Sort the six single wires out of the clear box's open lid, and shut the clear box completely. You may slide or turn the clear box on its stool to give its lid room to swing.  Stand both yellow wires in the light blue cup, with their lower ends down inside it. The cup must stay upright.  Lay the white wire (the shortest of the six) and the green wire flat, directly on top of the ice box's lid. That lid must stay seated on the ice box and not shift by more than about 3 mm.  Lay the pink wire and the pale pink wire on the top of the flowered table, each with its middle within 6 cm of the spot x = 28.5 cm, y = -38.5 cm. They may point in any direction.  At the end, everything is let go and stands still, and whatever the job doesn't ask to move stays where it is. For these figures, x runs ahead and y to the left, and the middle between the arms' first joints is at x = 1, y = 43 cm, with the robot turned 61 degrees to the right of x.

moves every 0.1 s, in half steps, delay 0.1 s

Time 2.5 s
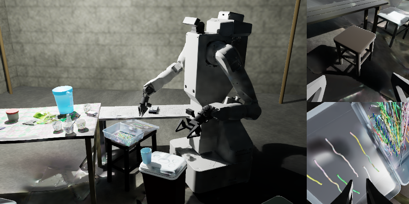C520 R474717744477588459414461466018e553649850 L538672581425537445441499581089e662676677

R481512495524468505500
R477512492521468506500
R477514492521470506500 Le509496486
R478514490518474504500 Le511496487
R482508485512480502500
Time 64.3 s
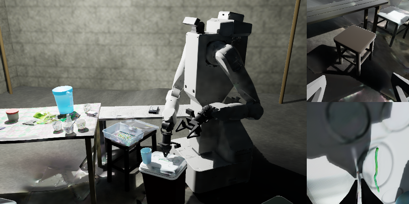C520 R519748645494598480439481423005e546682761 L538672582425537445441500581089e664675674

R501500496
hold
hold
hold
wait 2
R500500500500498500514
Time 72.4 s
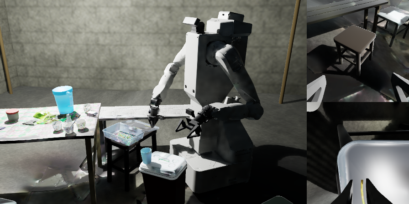C520 R497742750489598485443481420018e547648849 L538672582425537445441500581089e664675674

R496500499
R497500497500500500488
R497500497500500500488
R498500499500500500494
hold
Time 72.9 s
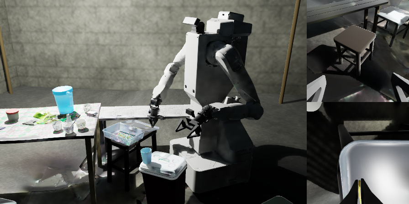C520 R497743750489598485443481420004e547648849 L538672582425537445441500581089e664675674

hold
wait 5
R502484501
R503470503
R506462507
R506460513
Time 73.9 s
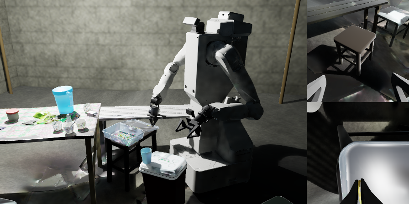C520 R498741749489598484443481420004e547647850 L538672582425537445441500581089e664675674

R503478514
R504494512
R505502508
R505502508
R505502508
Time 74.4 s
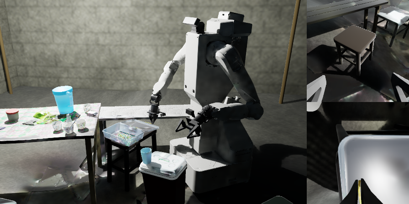C520 R497735750488598483444479420004e546644852 L538672582425537445441500581089e664675674

R502502505
hold
hold
hold
R498474493499502497500
R496448482497504497500
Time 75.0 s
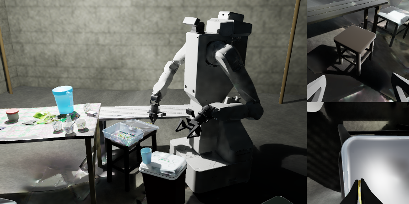C520 R498735750489598484444480420004e546644852 L538672582425537445441500581089e664675674

R486432444491508490500
R479432411485514482500
R473442399481514482500
R476454408483512487500
R483466424488510487500
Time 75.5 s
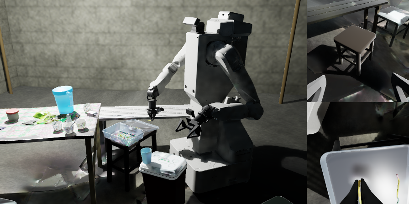C520 R496722735501597476433483428004e542650845 L538672582425537445441500581089e664675674

R488478451493506491500
R486478446491508490500
R482478438490510488500
R478474422488512487500
R486478439490508492500
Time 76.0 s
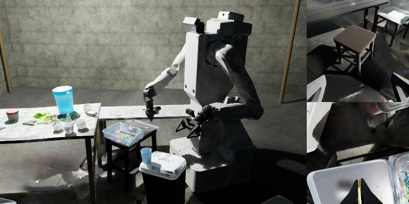C520 R495717722510595469426487435004e539658835 L538672582425537445441500581089e664675674

R486482439491508490500
R483486436490510488500
R480486422488512487500
R486484439490506492500
R488486440491506490500
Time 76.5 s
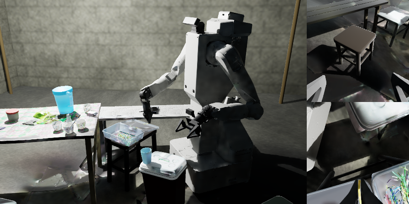C520 R492715707517590461419490442004e537666822 L538672582425537445441500581089e664675674

R485492437490510486500
R478492422488512485500
R488488440490506492500
R488488440490506492500
R484492434490510488500
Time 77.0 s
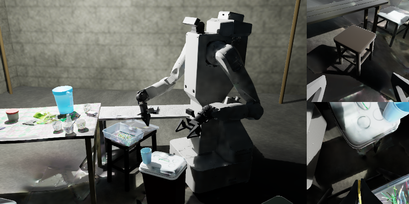C520 R490713692524585453415495448004e536671809 L538672582425537445441500581089e664675674

R480492420488512485500
R489488438491508490500
R488490440491508490500
R482492434490510488500
R478492422488512487500
